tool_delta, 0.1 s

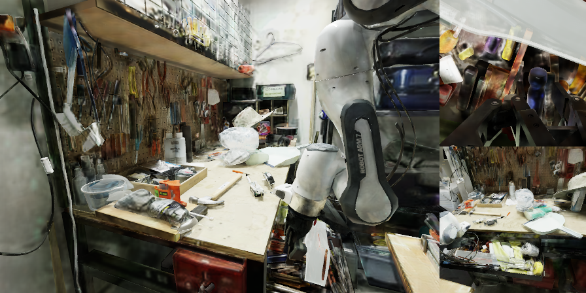R 194 440 559, -16 98 14, -11 12 -99, 37. Camera 291, 0 19 98, 100 2 0

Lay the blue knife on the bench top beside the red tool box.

R501499502499500500501
